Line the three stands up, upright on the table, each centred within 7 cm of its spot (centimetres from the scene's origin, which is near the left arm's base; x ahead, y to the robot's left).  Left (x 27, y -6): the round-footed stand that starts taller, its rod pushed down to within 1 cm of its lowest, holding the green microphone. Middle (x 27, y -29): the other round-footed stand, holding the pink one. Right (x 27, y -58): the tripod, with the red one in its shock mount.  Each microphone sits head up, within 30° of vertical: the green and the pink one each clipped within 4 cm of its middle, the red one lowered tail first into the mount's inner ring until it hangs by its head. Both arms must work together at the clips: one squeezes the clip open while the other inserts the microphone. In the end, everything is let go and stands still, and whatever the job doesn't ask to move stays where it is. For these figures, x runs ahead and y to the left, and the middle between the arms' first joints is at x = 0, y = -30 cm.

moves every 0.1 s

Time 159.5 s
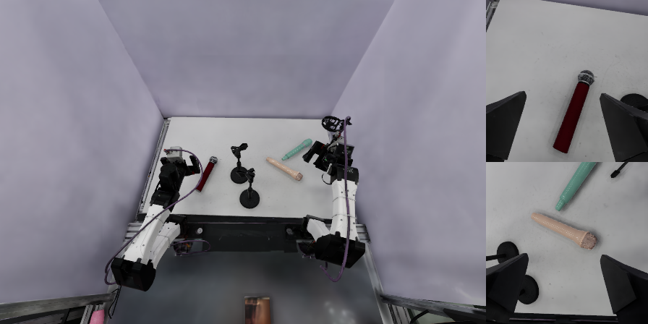C559 R585683365493563577590538477093 L433687365504524597599488499092

R498505502498496498477 L502506502496502501477
R496509503497492496477 L504511504491503502477
R491521507493482491483 L510525508481508505483
R486529510490473487500 L515533511473512508500
R482536512488465484500 L519535514468516510500
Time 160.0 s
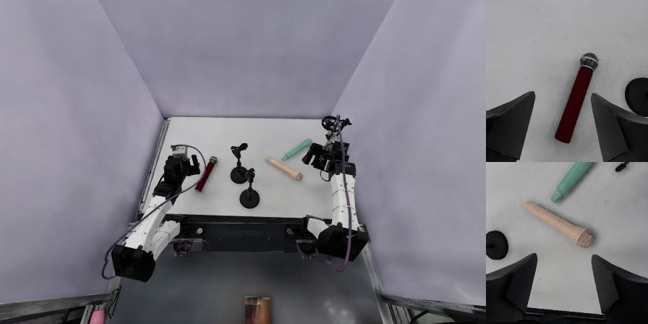C559 R583688367489568572593532484071 L434695367506540592600491498070

R482536512488461482500 L521535514467518510500
R482532513489459481500 L522537512465519510500
R483527515491458481500 L523536511465520510500
R483528516491458481500 L523537510464520510500
R485530515490458481500 L524540508463521510500
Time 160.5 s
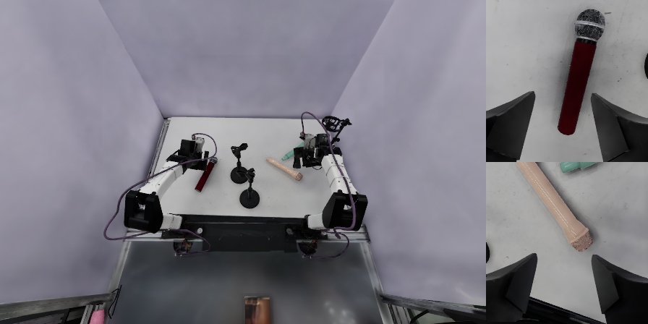C559 R574707373474586544595513530071 L441715375511582556598500480070

R487532514489459480500 L521533504468518508500
R488532513489459480500 L517526501473516506500
R490530512489460480500 L511512495482511503500
R491529511489462481500 L508501494490508501500
R495520508492470485500 L506494494495506500500
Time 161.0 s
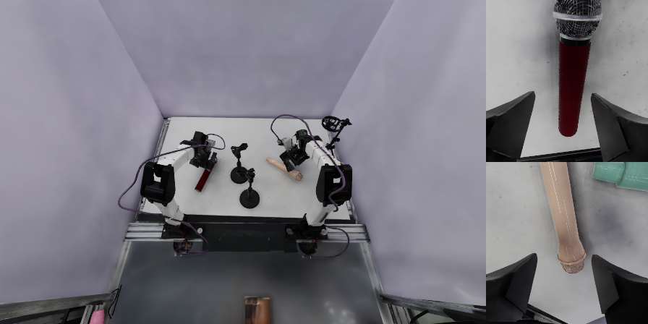C559 R567722379478596518572503569071 L444725377510595530595500468070

R498512505494478489500 L507492496498505499500
R502502501497486493500 L507492499499504499500
R503495501499492496500 L508492501500504498500
R502494501500495497500 L507493501500503498500
R500494500499497498500 L504496500
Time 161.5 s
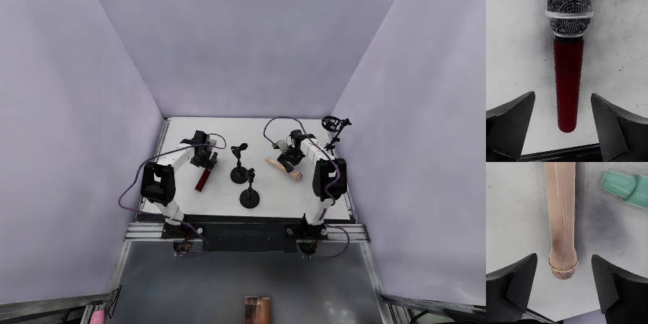C559 R567725380483598513562501578071 L446724377511595528594499465070

R500494500 L502498499
R499494500
R499496500
hold
R500501498
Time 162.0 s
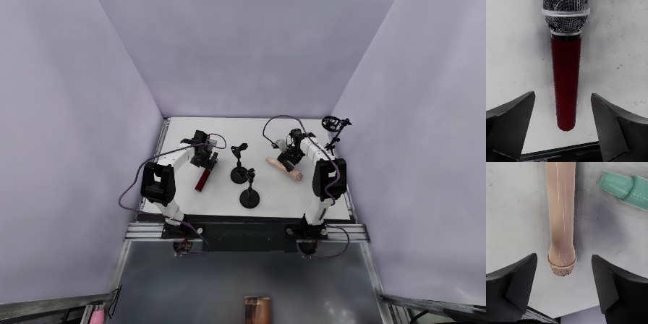C559 R567723380483598512561500580071 L446723376512595528593499464070

hold
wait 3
R499504501 L501505502
R498509501 L502509503
R496521501 L504520506
R494532501 L505532509
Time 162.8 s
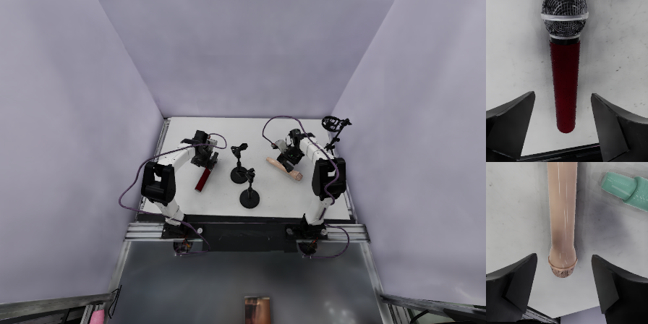C559 R566725380484598511560501580070 L447725377512595528593499464070

R493540500 L505539510500500500500
R493541500 L504542508
R494532502 L502536504
R496524503502503501500 L502528503
R498515503502503501500 L500520501
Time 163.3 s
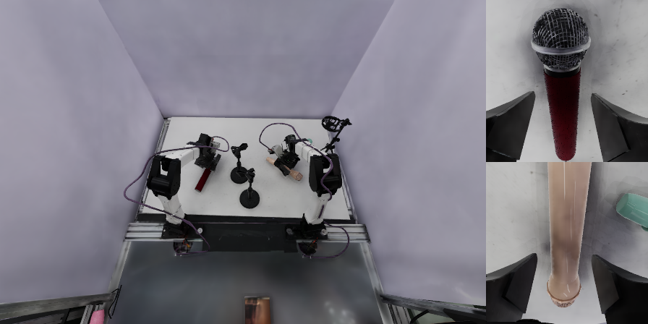C559 R564736380484598509558502581070 L449734381513595528593499463070

R499511500501503501500 L500515499
R500509498500503501500 L498513496
R500508495499503500500 L498513494
R500508494499503500500 L497513492497499501500
R500508493498503500500 L497513492497499501500
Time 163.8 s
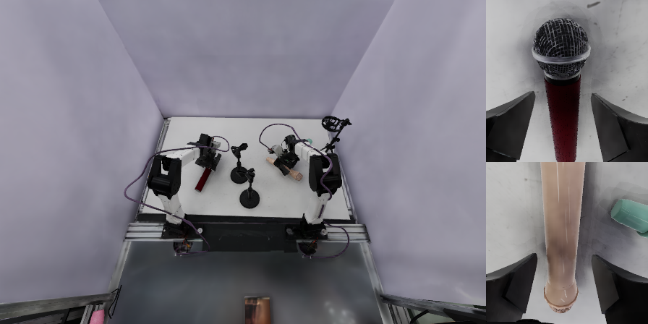C559 R564737382483598512559500581070 L449735382513594530593499463070

R500507494499503500500 L497511492497499501500
R500503498 L498507495
hold
hold
hold
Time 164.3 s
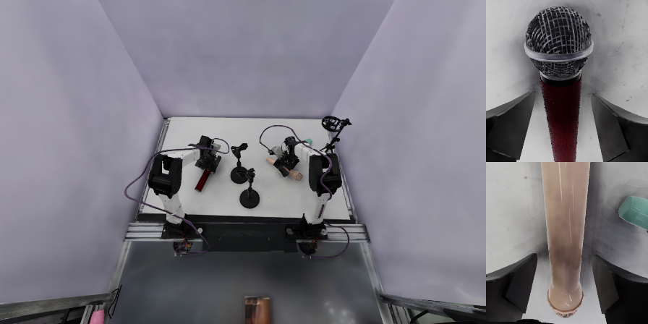C559 R564739380484598511561501579070 L449738380513595528593498463070

hold
hold
hold
R500499500500500500460 L499499500500500501460
R500498499500500500460 L499498500500500501460
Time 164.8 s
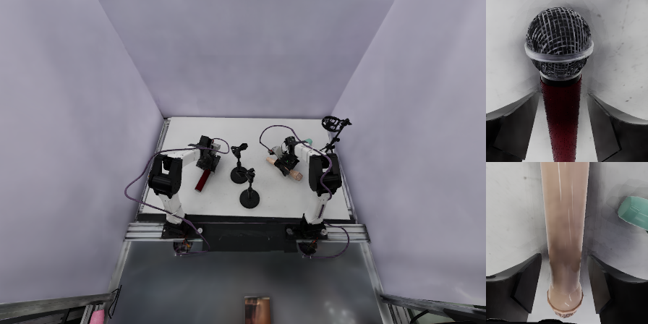C559 R564739380484598511561501579047 L449738380513595528593498463049

R500499500500500500460 L499499500500500501460
R500499499500499500467 L500499500500500500461
R500499500500499500467 L500499500500500500461
R500499500500499500467 L500499500500500500461
R500496500 L500496500
R500494500 L500494500
R500483501 L500483500
R500472501 L500472500
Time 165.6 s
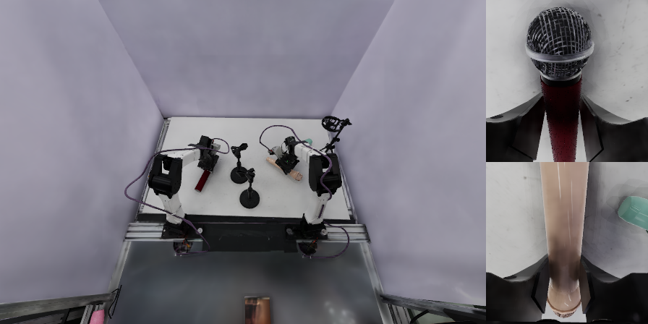C559 R564739380484598510561502579034 L448738380512596527593498464039

R500465501 L500465500
R499461504 L501460503
R499468505503500501490 L502465505504500499490
R499477504 L502472505504500499490
R500486502 L501480504503500499490
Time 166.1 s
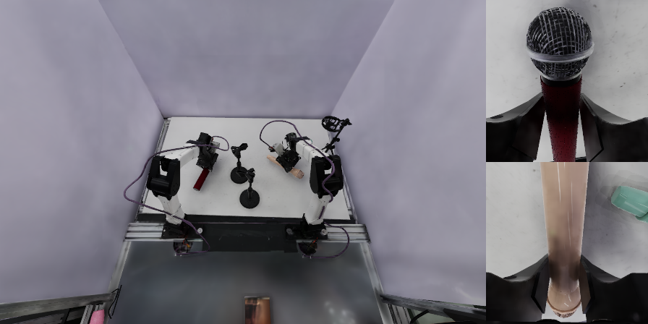C559 R564732380484598510561502579034 L448732379512596525593498464039

R500488503 L501483505503500499490
R499488505 L502482507504500499490
R499488506503500501490 L502482509505500499490
R499489506503500501490 L502483509505500499490
R499491505503500501490 L501487506504500499490
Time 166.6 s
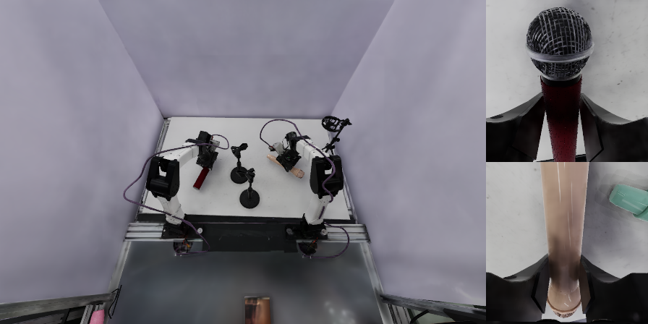C559 R564730380484598511561501579034 L449729380512596527593499464039

R499494503 L500494502
R500498501
L500503499
L500503499
L500503499
L500503499
L500503499
L500503499
L500503499
L500503499
L500503499
L500503499
L500503499
L500503499
L500503499
L500502499
L500502499
R498500498500495500490 L501501502500505500490
R497500497500490500490 L503500504500510500490
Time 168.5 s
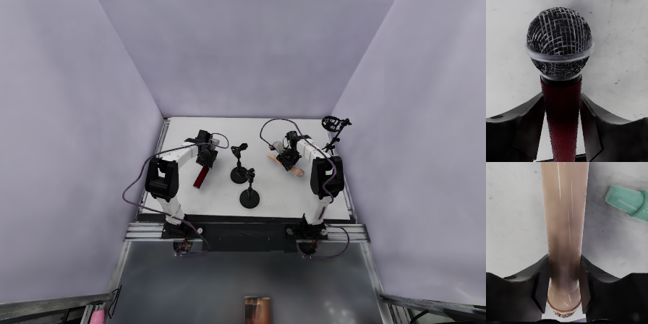C559 R564728381483598512561501579034 L449727380512595528593499463039

R494500493500479500490 L506501508500521501490
R491500489500469500490 L510500512499532501490
R487500484499460499490 L514498516499541500490
R486500480499454499490 L517496517499547499490
R486500477498452499490 L517496515499550499490
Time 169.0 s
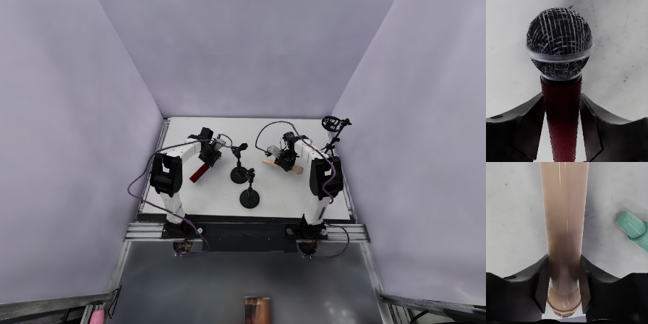C559 R560728379480598507528499596034 L451729386518596522575501434039

R488501476498451499490 L517497512498551499490
R488501476498451499490 L516499510498550499490
R488502475497450499490 L515501509497549499490
R489507476497455499490 L512510505497540498490
R491513478497461499490 L510518502497531498490
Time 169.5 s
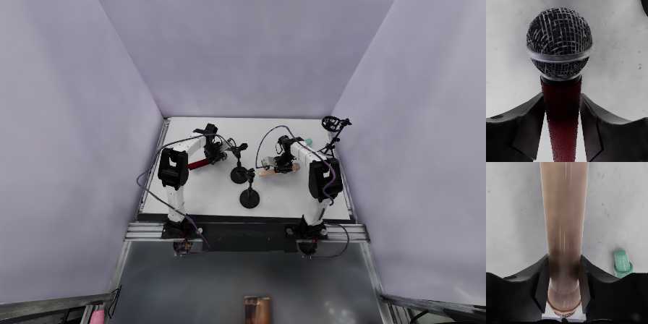C559 R555728374480598497479498598034 L456730392524596510536501407039

R495523481497473500490 L507523497497520498490
R498529485497482500490 L506524497498513497490
R499529490498490500490 L506520497499508497490
R499527494498494500490 L505518497499505496490
R499523495498496500490 L505513497498504497528
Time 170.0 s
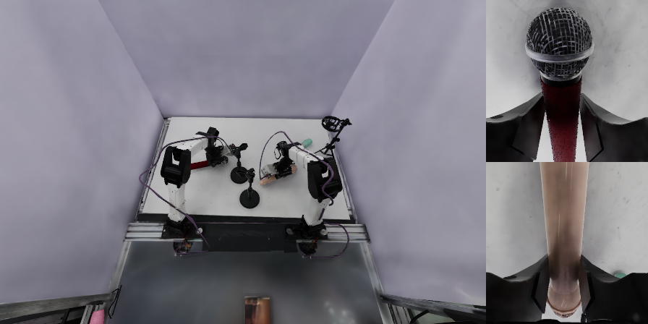C559 R553735371481598493458498591034 L456737392525597505522499403039

R499520493497497499490 L505508498498504496528
R500515492496497499534 L505506497498504497527
R500512491496498499534 L505505496498503497500
R501510490495498499532 L502496496498503497500
R501508490495498499500 L500487495498503497500
